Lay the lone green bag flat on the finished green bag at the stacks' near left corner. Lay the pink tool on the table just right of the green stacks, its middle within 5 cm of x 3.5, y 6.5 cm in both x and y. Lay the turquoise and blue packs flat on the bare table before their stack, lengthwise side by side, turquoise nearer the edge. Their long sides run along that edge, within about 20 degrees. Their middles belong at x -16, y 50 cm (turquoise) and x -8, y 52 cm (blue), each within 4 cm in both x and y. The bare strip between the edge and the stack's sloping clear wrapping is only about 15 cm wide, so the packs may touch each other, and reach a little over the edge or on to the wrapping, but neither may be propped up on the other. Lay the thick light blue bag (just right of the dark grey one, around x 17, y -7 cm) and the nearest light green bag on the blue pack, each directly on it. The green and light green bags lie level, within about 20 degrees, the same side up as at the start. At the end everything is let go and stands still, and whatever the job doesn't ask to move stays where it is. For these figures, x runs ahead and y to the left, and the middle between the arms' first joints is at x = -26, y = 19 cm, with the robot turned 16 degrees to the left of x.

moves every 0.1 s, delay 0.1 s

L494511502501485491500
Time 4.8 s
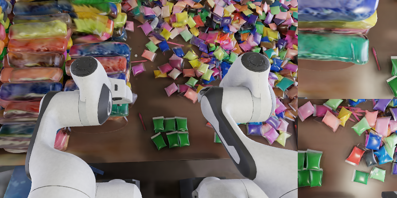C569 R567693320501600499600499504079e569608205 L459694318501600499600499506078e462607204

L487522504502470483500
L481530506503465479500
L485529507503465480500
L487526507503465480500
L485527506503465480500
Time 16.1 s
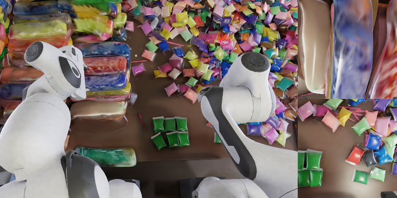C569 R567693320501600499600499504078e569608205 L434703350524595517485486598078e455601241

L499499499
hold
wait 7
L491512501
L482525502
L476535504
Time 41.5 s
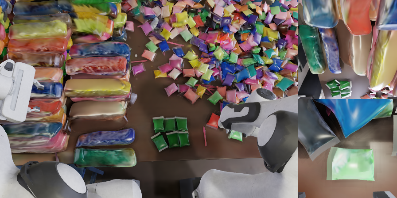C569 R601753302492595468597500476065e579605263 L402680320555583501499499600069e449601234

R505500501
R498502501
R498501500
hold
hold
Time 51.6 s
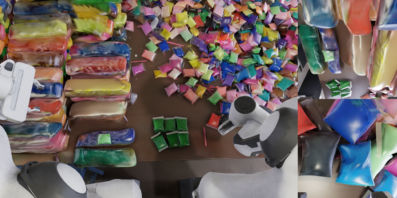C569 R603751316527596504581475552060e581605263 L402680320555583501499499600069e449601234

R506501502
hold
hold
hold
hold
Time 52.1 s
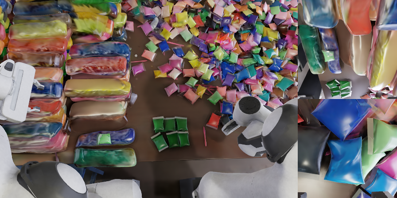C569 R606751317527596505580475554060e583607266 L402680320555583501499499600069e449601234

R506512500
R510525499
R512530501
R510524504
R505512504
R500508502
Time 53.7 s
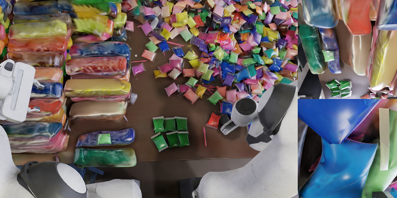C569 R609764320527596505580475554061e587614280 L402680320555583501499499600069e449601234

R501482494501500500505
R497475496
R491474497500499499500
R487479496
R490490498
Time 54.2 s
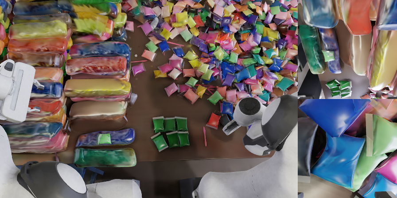C569 R607754318528596506580474554066e584609270 L402680320555583501499499600069e449601234

R497497500
R502501499
hold
hold
hold
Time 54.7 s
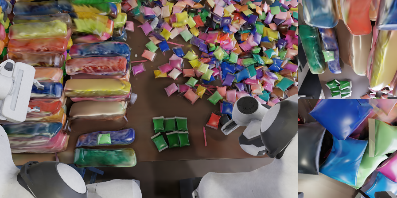C569 R606753317528596505580474554066e582607267 L402680320555583501499499600069e449601234

R497503508500508500460
R494507515499516499460
R492511521497518499460
R491512520497518499479
R497513511498511499500
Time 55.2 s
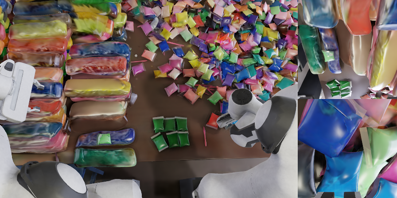C569 R604756323529596498589474536007e581609272 L402680320555583501499499600069e449601234

R498514504
R499511500
R501506501
R500503501
R499504500
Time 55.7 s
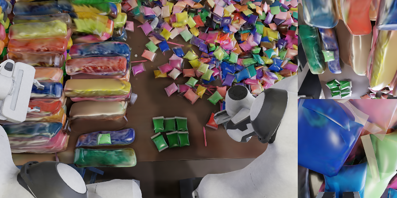C569 R603760325530595495591473531007e582612278 L402680320555583501499499600069e449601234

R499503501
R499502501
hold
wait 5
R501500496
R502500492
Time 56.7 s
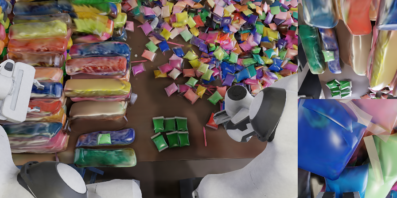C569 R603761325530595495591473531007e582613279 L402680320555583501499499600069e449601234

R502500488
R502500488
R501488489500500503521
R502476490501501505521
R504469486501502508540
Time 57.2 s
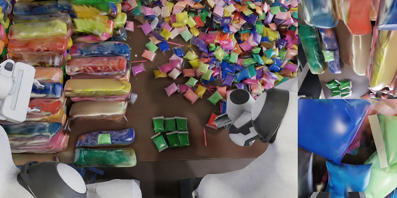C569 R604759321527596495592475531023e582611276 L402680320555583501499499600069e449601234

R503471482500503510536
R501485488499502507525
R500494497499500502505
R499501501
hold
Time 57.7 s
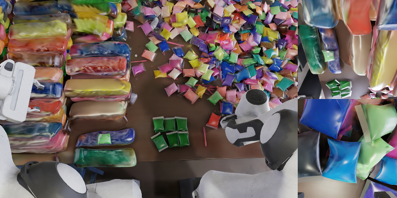C569 R605751316517598494595485528065e580605262 L402680320555583501499499600069e449601234

hold
hold
hold
hold
hold
hold
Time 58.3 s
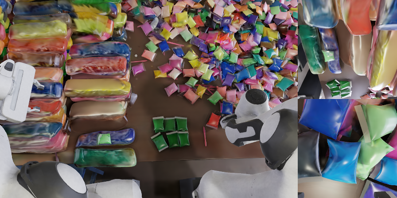C569 R605750316518598494595485528065e581605263 L402680320555583501499499600069e449601234

hold
R500511494500508503500
R501521489499516507500
R501527489499515508500
R502524494499511506500
R501519498500506503500
R501518499
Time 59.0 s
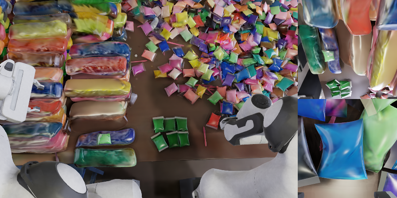C569 R606760311507599490600494507065e586609271 L402680320555583501499499600069e449601234

R501514502
R501511503
R501506506
R501504507
R500502507
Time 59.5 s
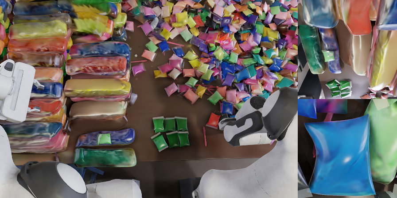C569 R606765312506599490600495506065e588613277 L402680320555583501499499600069e449601234

R499501507
R500501506
R501501506
R501501506
R500502503
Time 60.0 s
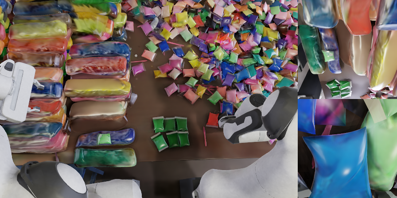C569 R606765315506599490600494506065e588614278 L402680320555583501499499600069e449601234

hold
hold
hold
R500501500500500500494
R500501500500500500494
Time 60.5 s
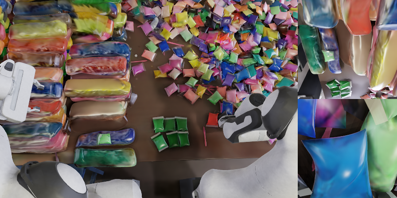C569 R606766315506599490600494506063e588614278 L402680320555583501499499600069e449601234

R500501500500500500487
R500500500500500500487
R500500500500500500487
R500500500500500500487
R500500500500500500494
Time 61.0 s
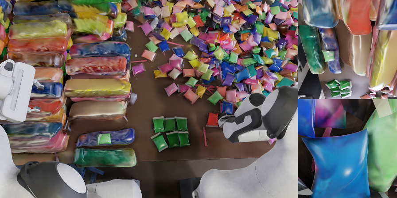C569 R606766315506599490600494506051e588614279 L402680320555583501499499600069e449601234

R500500500500500500494
R500500500500500500494
R500500500500500500504
hold
hold
R500494495
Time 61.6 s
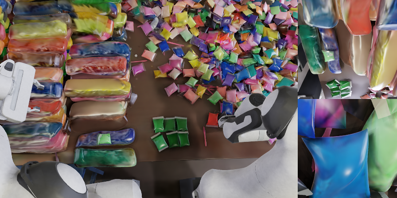C569 R606766315506599490600494506051e588613278 L402680320555583501499499600069e449601234

R500488490
R497474488
R494465490
R467469492498500501500
R444478492496500502500
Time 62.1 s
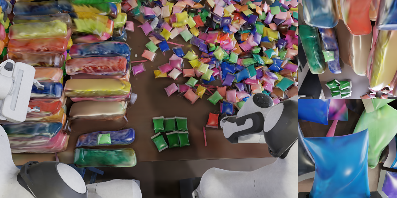C569 R604756311506599490600494506051e583607266 L402680320555583501499499600069e449601234

R426486493496499503500
R428485494496500502500
R428489491
R427493489499500501500
R427497488
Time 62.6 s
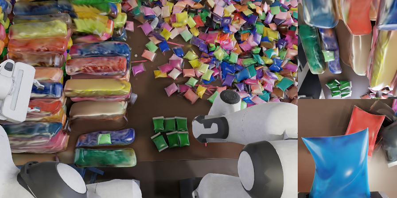C569 R567749308503599484600498508051e566602254 L402680320555583501499499600069e449601234

R428499488
R427499489501500501500
R427500489
R428501490501500503500
R428501491501500504500
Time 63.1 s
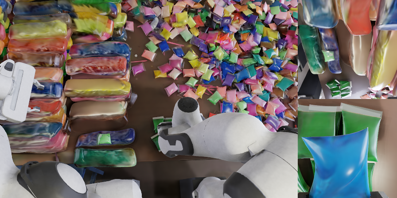C569 R528748301501599486600500509051e557602252 L402680320555583501499499600069e449601234

R427501491502501504500
R427501490502501503500
R429501491502500502500
R433502493500500502500
R436502495500500502500
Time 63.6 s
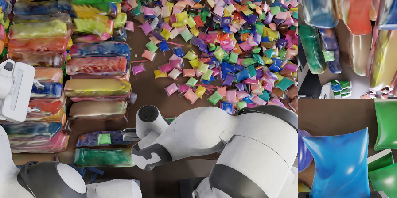C569 R490748296494599489599507509051e549607262 L402680320555583501499499600069e449601234

R438503494
R457510496
R474516498500500500500
R494513502
R498504502
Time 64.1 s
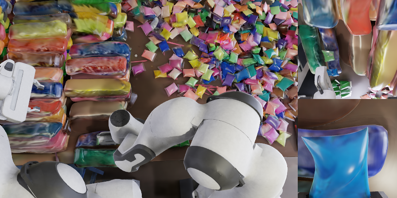C569 R467753293492599488599509509051e538614272 L402680320555583501499499600069e449601234

R500497501
R500497500
hold
hold
hold
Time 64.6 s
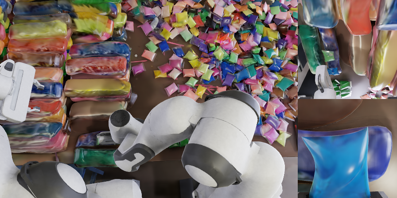C569 R467753294492599489599509509051e538615273 L402680320555583501499499600069e449601234

hold
hold
hold
R500505503
R500510506
R499509505500500500519
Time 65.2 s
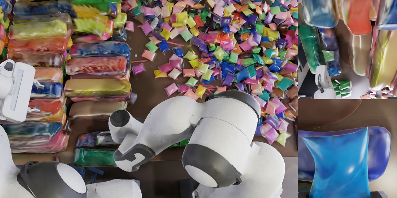C569 R467754294492599489599509509051e538615273 L402680320555583501499499600069e449601234

R498505502500500500519
R498499500500500500514
hold
hold
hold
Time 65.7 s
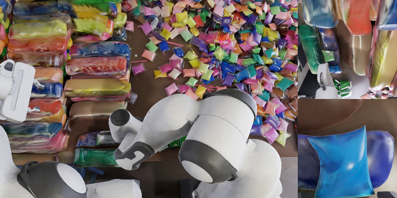C569 R467755295492599489599509509071e537615274 L402680320555583501499499600069e449601234

hold
R499486501
R499471501
R494457506
R490456510
R486463514
R486468515
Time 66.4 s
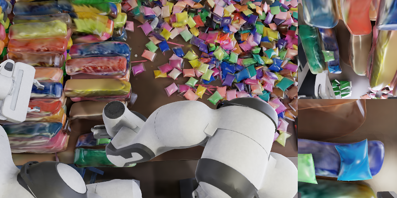C569 R463739299492599489599509509070e543609266 L402680320555583501499499600069e449601234

R493484508
R498496501
R502504498
hold
hold
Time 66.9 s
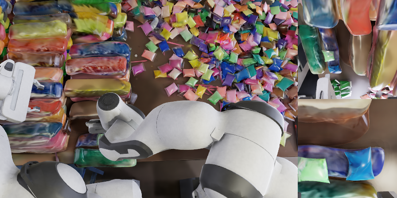C569 R461733301493599489599509509070e544608264 L402680320555583501499499600069e449601234

hold
hold
hold
hold
hold
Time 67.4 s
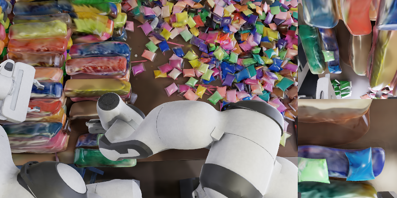C569 R461733301492599489599509509070e544608264 L402680320555583501499499600069e449601234

hold
hold
hold
hold
hold
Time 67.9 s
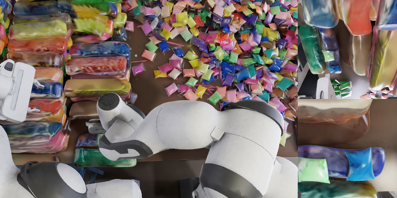C569 R461733301492599489599509509070e544608264 L402680320555583501499499600069e449601234

hold
hold
hold
hold
hold
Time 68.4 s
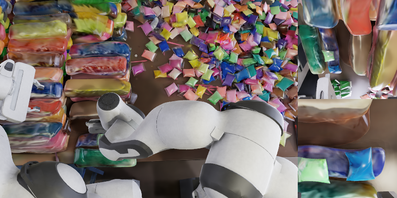C569 R461733301492599489599509509070e544608264 L402680320555583501499499600069e449601234

done
